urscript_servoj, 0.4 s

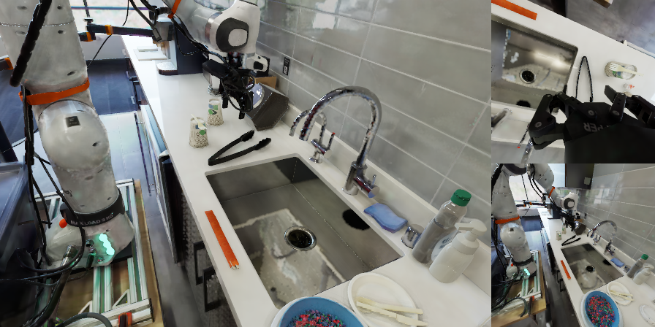R joints 13 0 14 -129 5 127 4, 443 252 386, -8 5 -100, -34 94 8, 88. Camera 125 -607 806, 33 75 -57, 93 -37 5
servoj([0.2338, -0.0017, 0.2516, -2.2550, 0.0950, 2.2196, 0.0650])
rq_move(0)

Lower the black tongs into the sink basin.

servoj([0.3192, 0.2869, 0.2562, -2.2217, -0.1246, 2.5107, 0.2760])
